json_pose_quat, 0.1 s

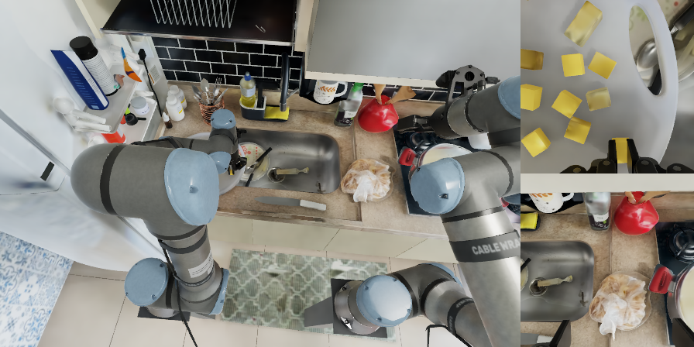R 377 -363 431, 50 1 -87, -1 -100 -1, 88. L 459 158 25, 0 -1 -100, 5 -100 1, 13. Camera -99 10 970, 51 3 -86, 7 -100 1
{"right": {"position": [0.377, -0.363, 0.431], "rotation": [0.006, -0.966, 0.008, -0.260], "gripper": 0.088}, "left": {"position": [0.459, 0.158, 0.025], "rotation": [0.003, 1.000, 0.026, -0.001], "gripper": 0.013}}

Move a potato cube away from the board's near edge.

{"left": {"position": [0.460, 0.157, 0.024], "rotation": [0.003, 1.000, 0.025, 0.000], "gripper": 0.003}}
